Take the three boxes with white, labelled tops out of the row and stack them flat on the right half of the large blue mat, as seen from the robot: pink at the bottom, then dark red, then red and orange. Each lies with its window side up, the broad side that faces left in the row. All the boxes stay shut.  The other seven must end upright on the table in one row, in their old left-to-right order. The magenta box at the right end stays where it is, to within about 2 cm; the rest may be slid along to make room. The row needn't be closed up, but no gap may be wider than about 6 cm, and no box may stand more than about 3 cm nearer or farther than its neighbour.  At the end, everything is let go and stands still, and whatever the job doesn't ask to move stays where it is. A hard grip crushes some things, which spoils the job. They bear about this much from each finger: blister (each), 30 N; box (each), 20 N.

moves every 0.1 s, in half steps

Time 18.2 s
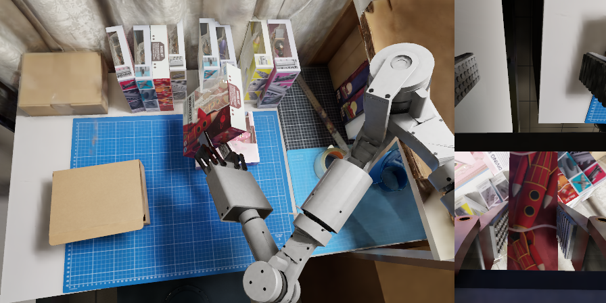C571 R511647302470548583418443504038e566577291 L377657270501600499599499513082e377636233

R533516508485508557500
R525500513491506555500
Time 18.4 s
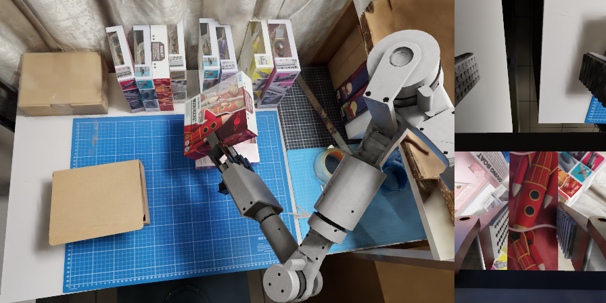C571 R513648302464546581430429510038e564571292 L377657270501600499599499513082e377636233

R521496509489506553500
R517496506489504555500e465492488
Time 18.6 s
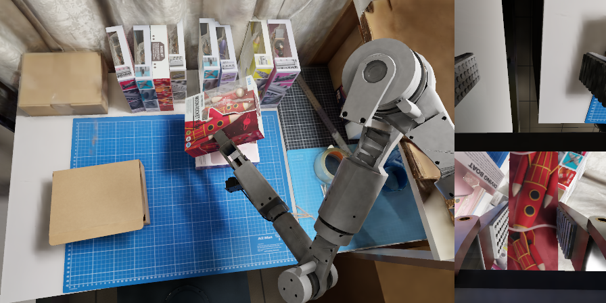C571 R516647303455539580453413516038e558566290 L377657270501600499599499513082e377636233

R515494506489504555500e515536506
R518510502485508557500
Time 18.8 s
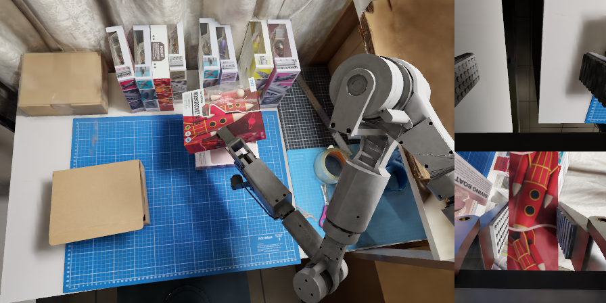C571 R517647304449532580474406521038e560570290 L377657270501600499599499513082e377636233

R526522503485510557500
R526568499491506537500
